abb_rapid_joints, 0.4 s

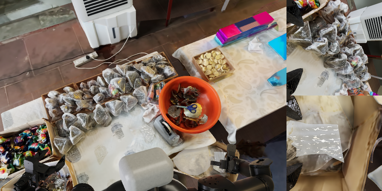R joints -34 -69 101 -69 -109 9 -3, 192 -537 -136, 13 -3 -99, -25 -97 -1, 92. L joints 33 8 60 -140 0 46 -76, 267 448 247, 75 -29 -60, -36 -93 0, 92. Camera 40 10 1389, 42 -3 -91, -5 -100 1
T_ROB_R: MoveAbsJ [-33.8,-68.5,101.2,-69.5,-108.8,9.2,-3.5], vmax, fine, tool0;
T_ROB_R: g_MoveTo 92.4;
T_ROB_L: MoveAbsJ [32.8,8.1,59.5,-139.7,-0.3,45.7,-76.0], vmax, fine, tool0;
T_ROB_L: g_MoveTo 92.4;

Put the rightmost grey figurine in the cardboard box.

T_ROB_R: MoveAbsJ [-40.0,-81.3,98.2,-93.5,-109.6,13.9,-17.0], vmax, fine, tool0;
